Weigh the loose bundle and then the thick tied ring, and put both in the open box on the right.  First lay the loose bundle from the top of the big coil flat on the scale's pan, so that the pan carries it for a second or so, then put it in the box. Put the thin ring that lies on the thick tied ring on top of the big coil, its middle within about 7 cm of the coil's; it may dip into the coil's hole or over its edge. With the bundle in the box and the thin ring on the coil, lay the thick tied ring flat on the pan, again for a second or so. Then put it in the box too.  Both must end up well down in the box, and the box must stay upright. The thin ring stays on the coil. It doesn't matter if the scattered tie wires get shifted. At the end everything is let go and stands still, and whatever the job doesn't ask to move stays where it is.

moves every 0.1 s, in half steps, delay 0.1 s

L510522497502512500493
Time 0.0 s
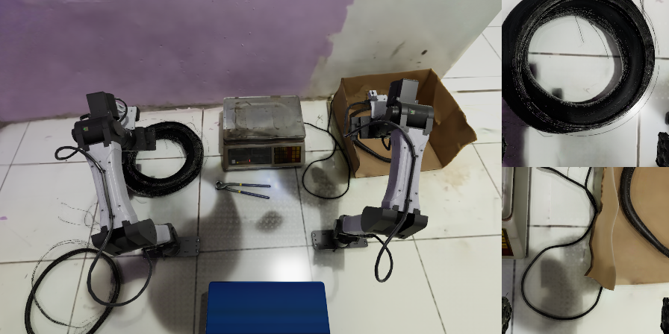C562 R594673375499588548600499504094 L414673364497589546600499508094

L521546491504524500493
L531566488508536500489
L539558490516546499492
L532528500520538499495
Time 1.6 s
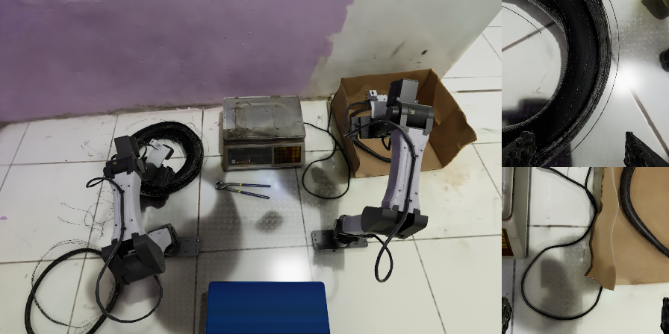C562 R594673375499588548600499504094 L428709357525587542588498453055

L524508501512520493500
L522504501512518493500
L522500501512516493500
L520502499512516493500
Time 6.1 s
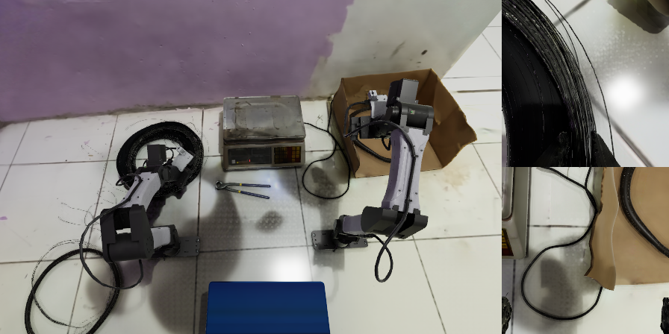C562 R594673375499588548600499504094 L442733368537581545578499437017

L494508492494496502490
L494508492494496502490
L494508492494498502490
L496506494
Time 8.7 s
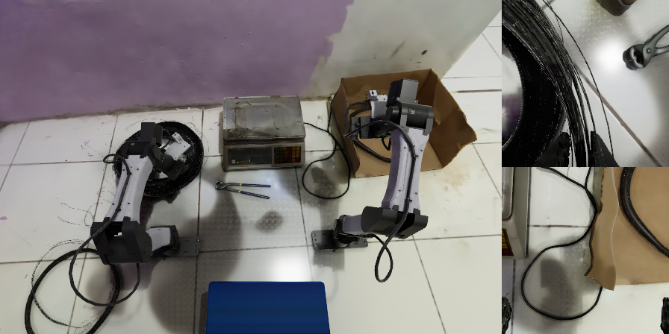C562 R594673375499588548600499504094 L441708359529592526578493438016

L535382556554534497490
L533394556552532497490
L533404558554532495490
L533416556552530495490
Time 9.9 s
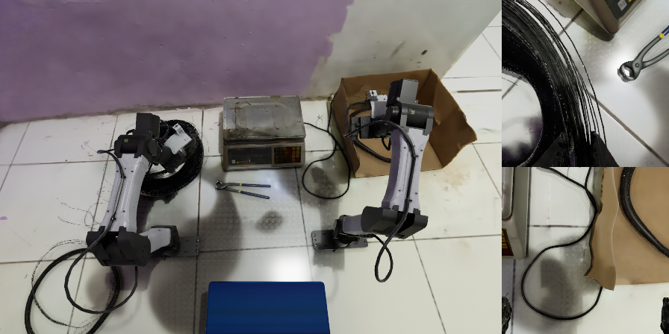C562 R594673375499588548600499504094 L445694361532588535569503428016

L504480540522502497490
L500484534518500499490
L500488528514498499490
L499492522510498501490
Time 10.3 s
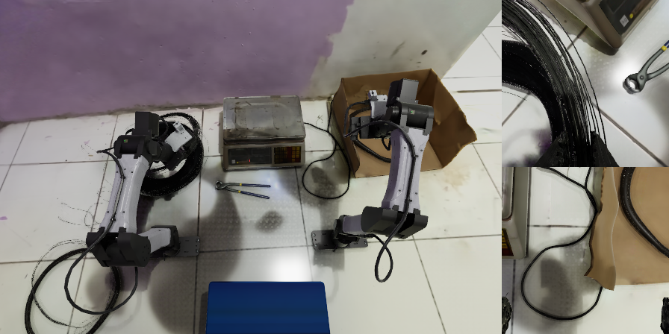C562 R594673375499588548600499504094 L446692365534585540567507427016

L499496514506498500490
L498498506
hold
hold
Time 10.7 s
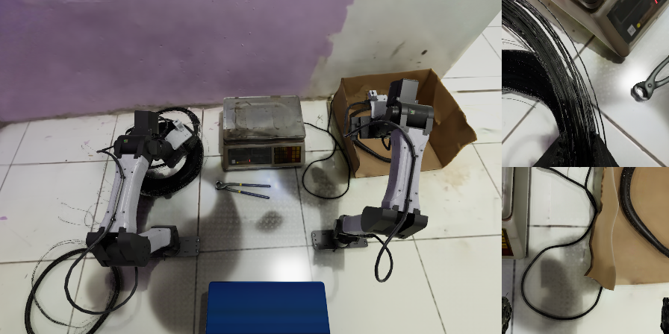C562 R594673375499588548600499504094 L446691367534583543567510427016

hold
hold
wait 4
L527504510500502502490
L555504519
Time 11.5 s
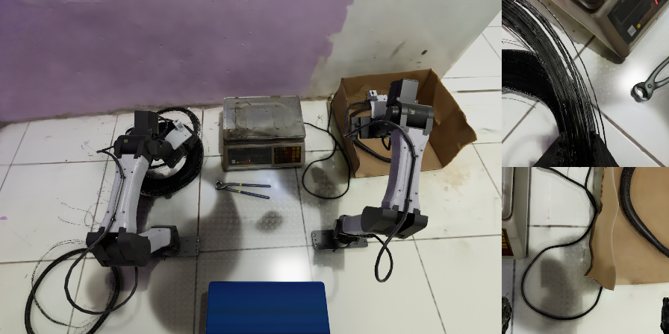C562 R594673375499588548600499504094 L446691367534583543568510427016

L563504524502504504490
L568504534
L565506546504496504490
L569506552506494508490
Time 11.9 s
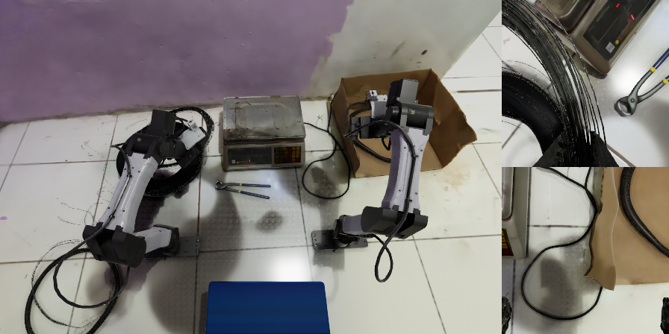C562 R594673375499588548600499504094 L458692367537583540563509423016

L547498547508494506490
L547494549510492507490
L553494551510492507490
L565498556507492510490
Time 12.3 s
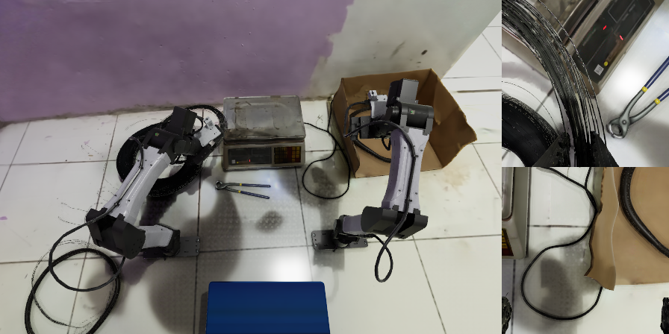C562 R594673375499588548600499504094 L469693371537584540561510422016

L551500545508496508490
L551500545508494508490
L551500545510494509490
L563502554509492511490
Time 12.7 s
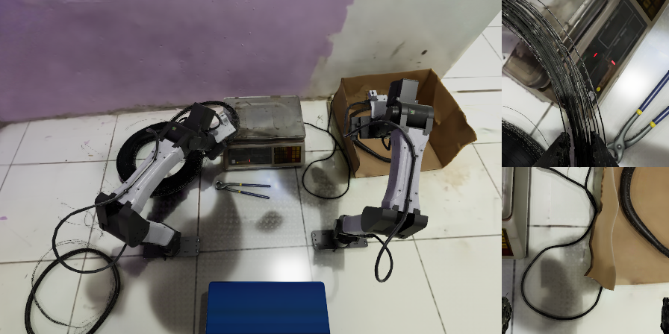C562 R594673375499588548600499504094 L480693375538584540559512420016

L549504545508494508490
L551504543508494508490
L553502545509494511490
L565504552509494513490
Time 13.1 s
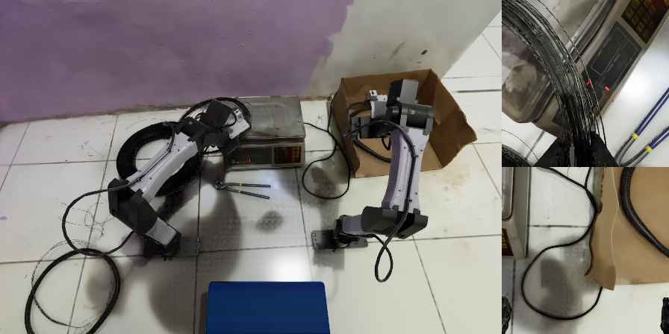C562 R594673375499588548600499504094 L490693379538583541558513420016

L550506541509496513490
L550510539507496510490
L550510541507494512490
L563510550509492515490
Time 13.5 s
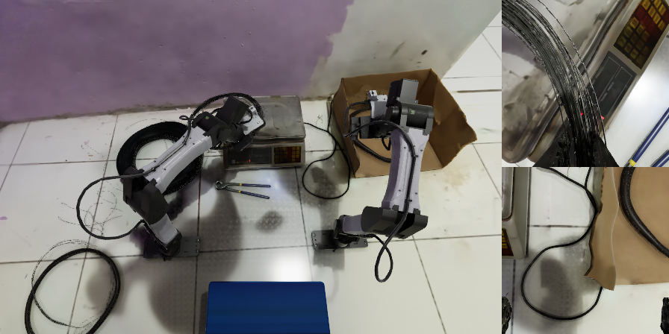C562 R594673375499588548600499504094 L501693383538582541556515418016

L544514537507494514490
L544518531505494516490
L544520535505494516490
L557518546507494518490
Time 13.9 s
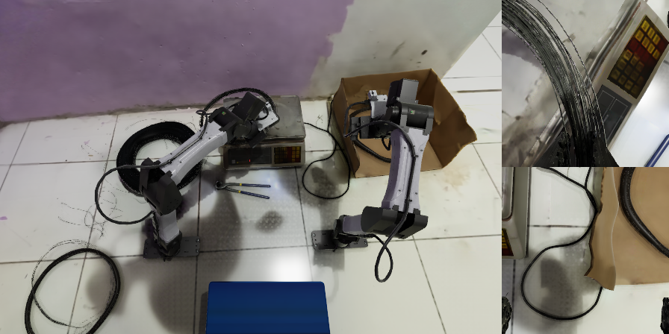C562 R594673375499588548600499504094 L513692388539581543554517418016

L538522530505494518490
L537530522503496520490
L537534524501494522490
L550532535503494522490
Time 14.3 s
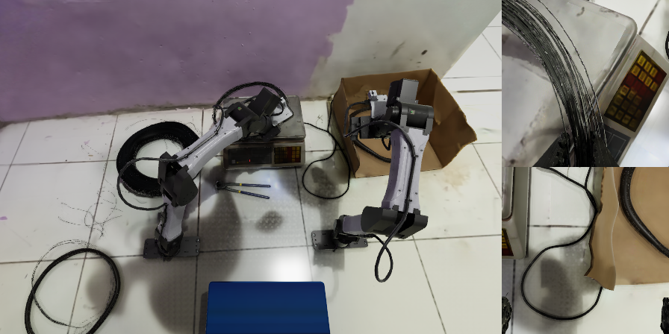C562 R594673375499588548600499504094 L525691392540580544553519417016

L530534528503494522490
L521560517501494524490
L509578511498494526490
L513586521501492524490
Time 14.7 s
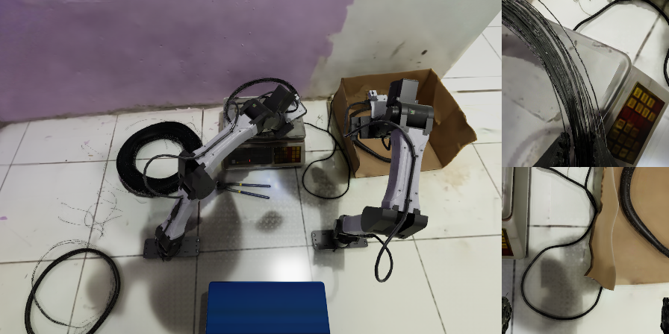C562 R594673375499588548600499504094 L535693396541579545552521417016

L509578521501492522490
L501570518503492518490
L493556516507492514490
L487548515509492513490
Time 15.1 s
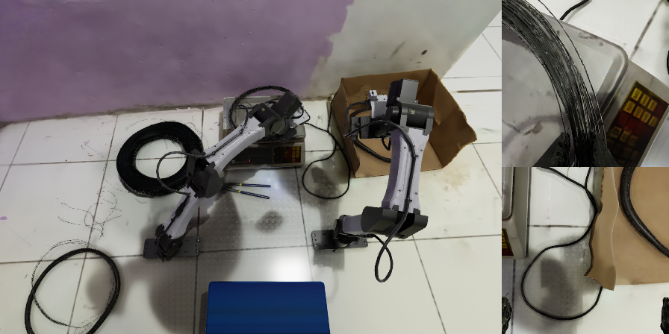C562 R594673375499588548600499504094 L539703397537582543550521416016

L485544513507492512490
L483524509508492508490
L484518501504494506490
L482522497502494508490
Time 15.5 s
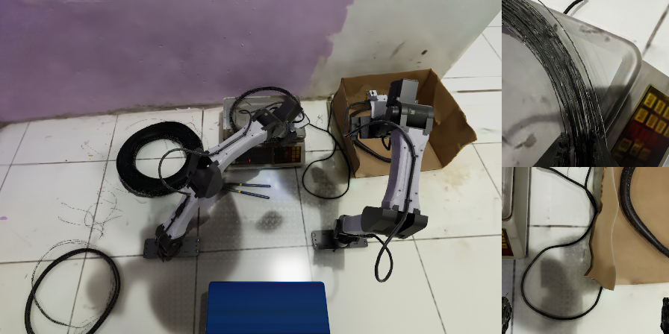C562 R594673375499588548600499504094 L539709399535582546550525417016

L482522495500496508490
L482524493498496506490
L483520491498496506490
L483514491496496506490
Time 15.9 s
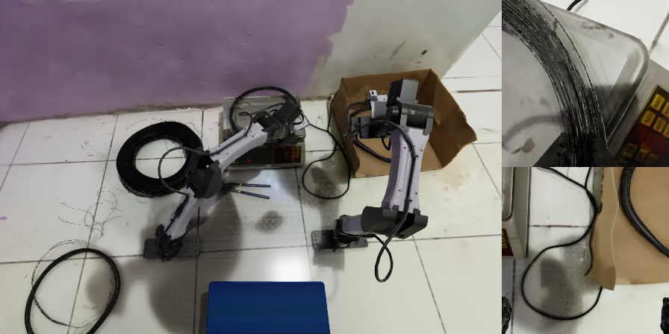C562 R594673375499588548600499504094 L539712400534581548550527418015

L485510489496494506490
L485510489496494506490
L483510489496494506490
L483510491496494506490
L485510491496494506490
L485508491496496504490
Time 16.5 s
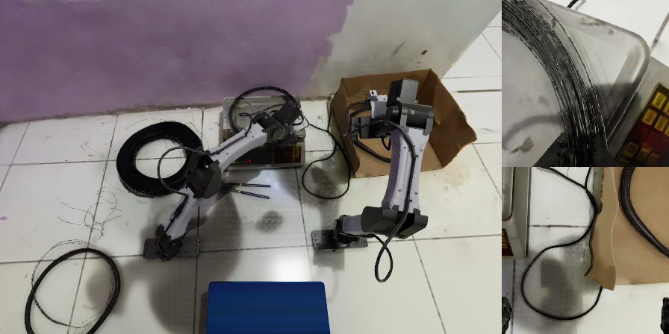C562 R594673375499588548600499504094 L539712400534581548550528418015

L487508491496496504490
L488508493496496504490
L492506496496496504490
L494506496
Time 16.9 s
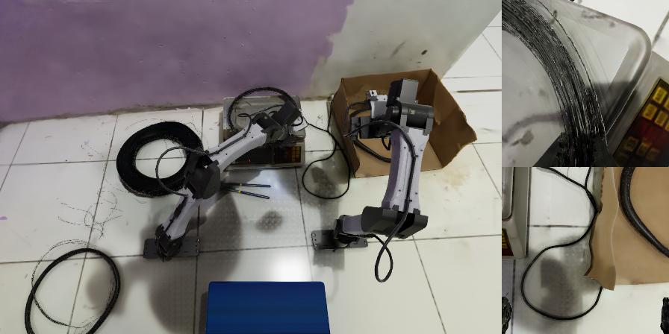C562 R594673375499588548600499504094 L538712399533581548551528418015

L494506496
L496506496
L498504498
hold
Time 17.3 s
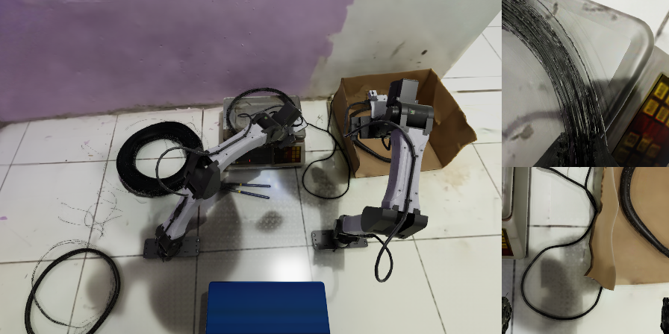C562 R594673375499588548600499504094 L537713399531582548551528419015

L502502500
L506504502
L506506502
L506506504
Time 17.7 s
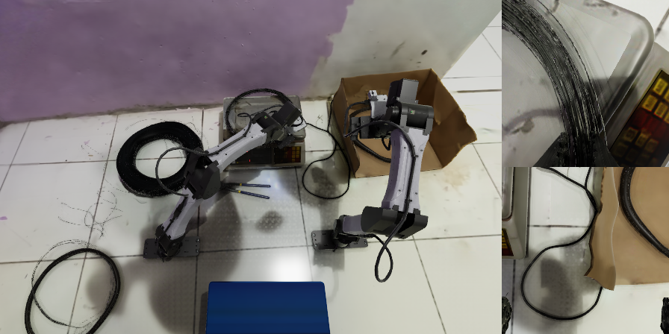C562 R594673375499588548600499504094 L536712398530583547552527419015

L506506504
L506506504
L506506502500504498532
L506506502500504498532
L506508502500504500525
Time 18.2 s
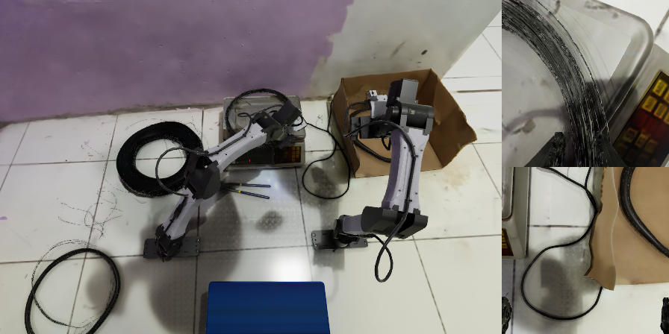C562 R594673375499588548600499504094 L536711399531582548553527419034

L502514496
L498516496
L496518496
L483486475
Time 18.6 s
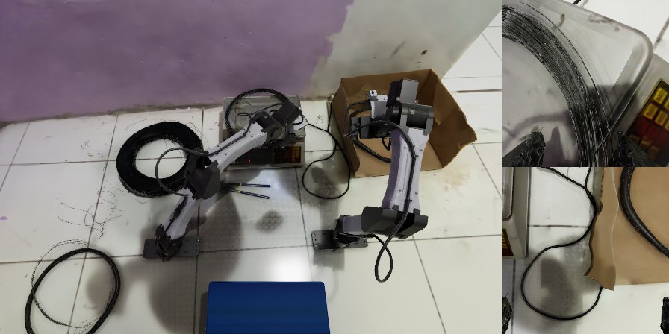C562 R594673375499588548600499504094 L537710399532581549552528419047

L471454454
L456424437
L445394423
L454412435
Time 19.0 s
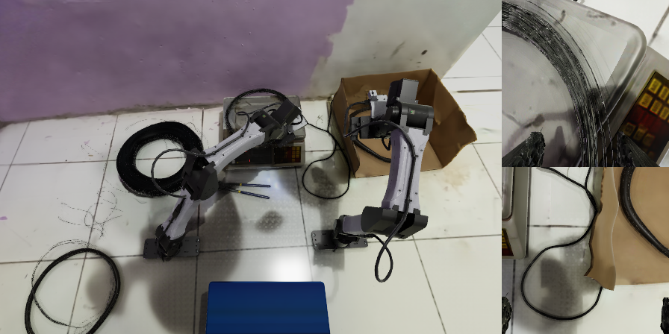C562 R594673375499588548600499504094 L535705396532581549551528419047

L465452454496498504500
L474492472494496506500
L477510479492496508500
L479508481492496508500
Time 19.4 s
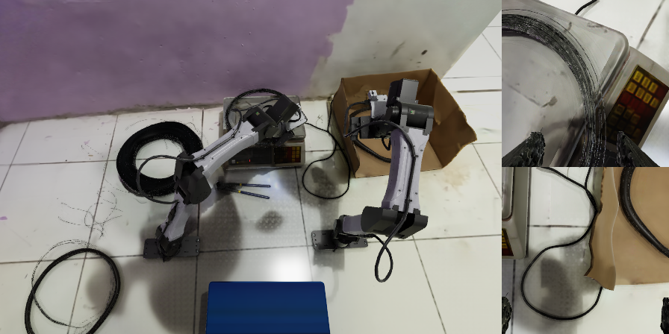C562 R594673375499588548600499504094 L533695392535580549551529419047

L479508481492496506500
L483506483494496504500
L489500487
L492492492
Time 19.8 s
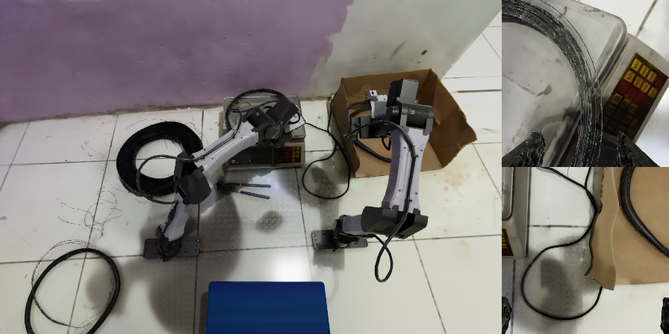C562 R594673375499588548600499504094 L531698390531583547551527418047

L498488496
L498490500
hold
hold
